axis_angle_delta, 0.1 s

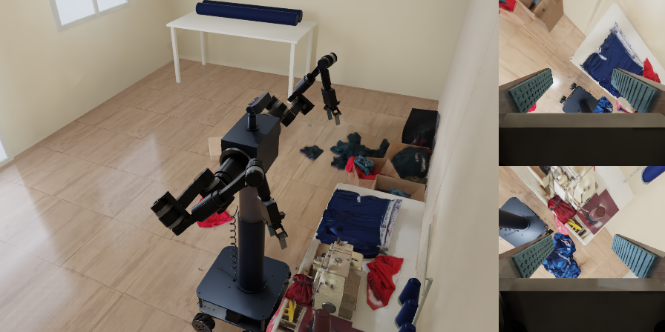R 325 -492 428, 28 1 -96, 71 -68 20, 84. L 297 500 450, 29 2 -96, 63 -76 18, 84. Camera 671 -1574 1574, -33 75 -57, 92 40 0

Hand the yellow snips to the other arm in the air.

right position: 2.9 0.2 -4.4; rotation: -0.28 0.33 0.90 8.9
left rotation: 0.10 -0.43 0.90 0.1
